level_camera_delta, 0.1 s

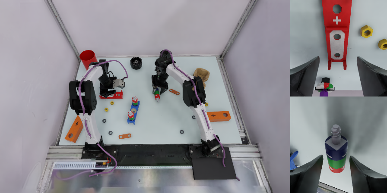R 68 938 585, -29 96 -3, 95 29 8, 51. L -270 903 571, 17 99 0, 2 0 -100, 71. Camera 969, -1 86 51, 100 2 0

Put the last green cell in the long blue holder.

R500507499500500500499 L500500500500500500501
